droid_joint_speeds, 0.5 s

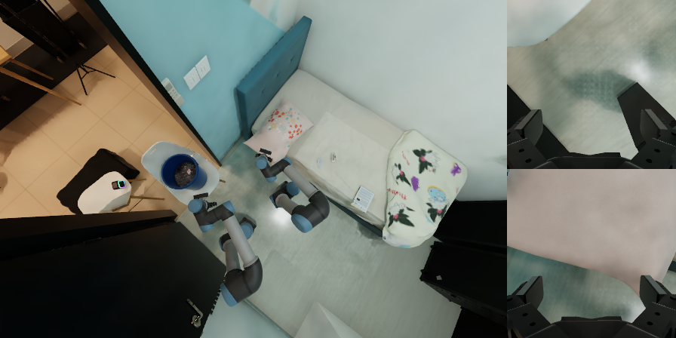R joints -200 -112 138 -135 -113 50, 360 -261 667, 25 -42 -87, -87 -50 -1, 85. L joints -204 -117 117 -90 -89 17, 321 337 761, 0 2 -100, -47 -88 -1, 85. Camera 113 84 1964, 17 -15 -97, -65 -76 1

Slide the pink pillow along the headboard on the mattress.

[0.03, 0.46, 0.10, -0.31, -0.06, 0.50, 0.00, 0.00, 0.00, 0.00, 0.00, 0.00, 0.00, 0.00]
